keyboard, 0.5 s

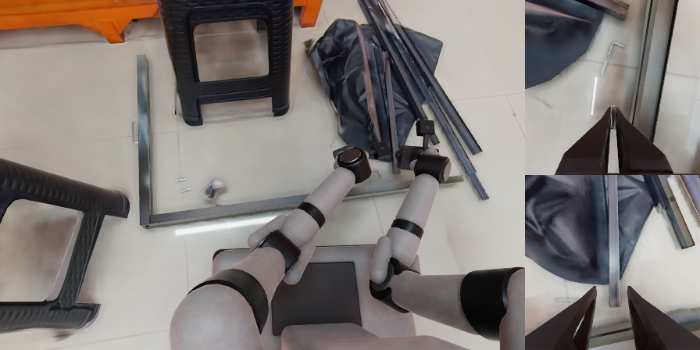R 481 851 341, 3 87 50, 100 0 -5, 40. L 313 856 284, 39 92 2, 27 -10 -96, 6. Camera 929, 4 95 30, 100 -5 0

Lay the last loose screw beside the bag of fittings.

R> x1 L> r25 w2 x6
